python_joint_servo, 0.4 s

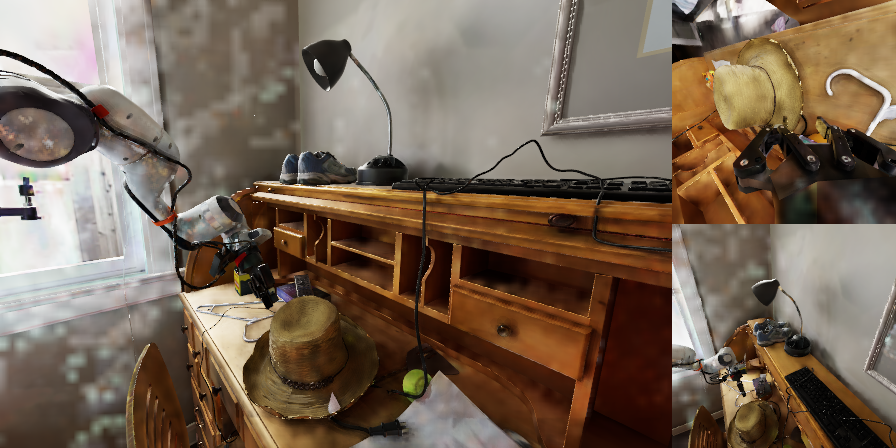R joints -15 47 26 -89 -65 110 54, 687 -79 102, 2 -65 -76, 23 74 -63, 51. Camera 239 -661 458, 77 61 -18, 62 -78 1
arm.servo_j([-0.261, 0.821, 0.457, -1.547, -1.139, 1.924, 0.948])
arm.gripper.move(0.051)

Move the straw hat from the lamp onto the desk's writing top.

arm.servo_j([-0.243, 0.709, 0.480, -1.584, -1.059, 1.840, 0.910])
arm.gripper.move(0.059)
